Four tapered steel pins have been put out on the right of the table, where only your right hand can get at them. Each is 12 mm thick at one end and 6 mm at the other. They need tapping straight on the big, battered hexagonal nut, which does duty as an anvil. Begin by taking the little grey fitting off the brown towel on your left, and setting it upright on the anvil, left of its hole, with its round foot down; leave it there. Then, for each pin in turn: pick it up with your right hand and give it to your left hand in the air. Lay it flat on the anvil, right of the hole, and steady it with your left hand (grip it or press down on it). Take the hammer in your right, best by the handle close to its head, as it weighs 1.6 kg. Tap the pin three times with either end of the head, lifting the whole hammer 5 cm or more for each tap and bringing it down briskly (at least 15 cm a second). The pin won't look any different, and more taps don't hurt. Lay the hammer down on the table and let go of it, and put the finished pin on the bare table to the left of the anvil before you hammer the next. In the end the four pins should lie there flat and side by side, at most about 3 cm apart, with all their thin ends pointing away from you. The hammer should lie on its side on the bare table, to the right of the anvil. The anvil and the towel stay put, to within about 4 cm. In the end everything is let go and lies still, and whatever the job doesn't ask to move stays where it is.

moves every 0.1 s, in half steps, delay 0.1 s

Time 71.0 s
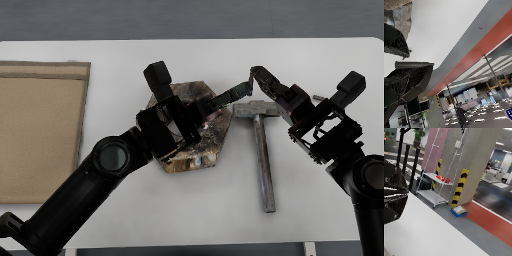C565 R543675365453533582546588490008e590656229 L540675353574532559546412490027e435652250

L508506497500500500473e491492509
L506504497500500500473
L502502498500500500480
L502502498500500500488
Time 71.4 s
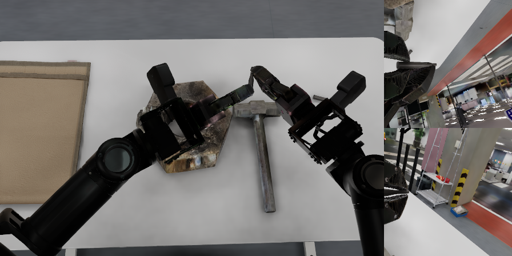C565 R544675365453533582546588490008e590656229 L541676352574532560546412490013e434652251

R498500498500500500522 L502502498500500500488
R500500498500500500522 L502502498500500500488
R500500498500500500519
R500502500500500500508 Le492494505
